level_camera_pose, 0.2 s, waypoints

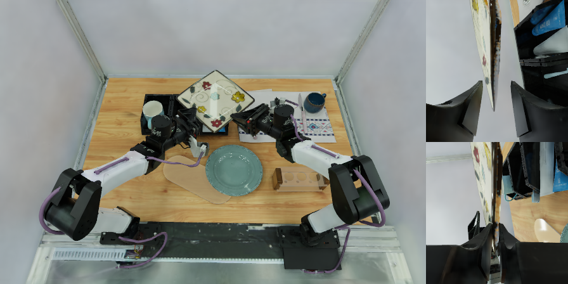R 73 739 537, -67 25 70, 17 97 -18, 8. L -74 739 541, 68 28 67, -20 96 -20, 42. Camera 947, -1 86 51, 100 1 0
R518685384433525570517597482008 L481685385568528567480596480042

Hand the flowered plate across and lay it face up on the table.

R518685384433525570517597482000 L483681387569525568481597485042
